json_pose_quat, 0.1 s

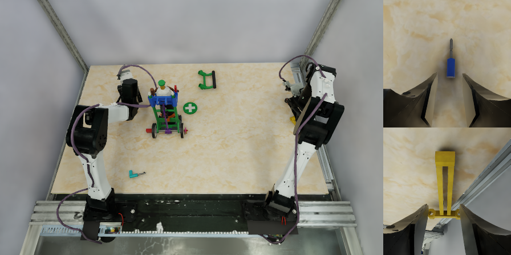R 372 -491 60, -5 0 -100, 37 -93 -1, 45. L 532 283 51, 84 30 -45, 33 -94 -1, 36. Camera -158 -46 946, 49 4 -87, 1 -100 -4
{"right": {"position": [0.372, -0.491, 0.060], "rotation": [0.002, -0.982, -0.187, 0.025], "gripper": 0.045}, "left": {"position": [0.532, 0.283, 0.051], "rotation": [0.092, -0.839, -0.141, -0.517], "gripper": 0.036}}

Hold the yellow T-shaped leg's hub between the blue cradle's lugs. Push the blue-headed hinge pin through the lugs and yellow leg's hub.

{"right": {"position": [0.370, -0.494, 0.052], "rotation": [0.000, -0.982, -0.185, 0.028]}, "left": {"position": [0.535, 0.285, 0.044], "rotation": [0.092, -0.839, -0.142, -0.517]}}
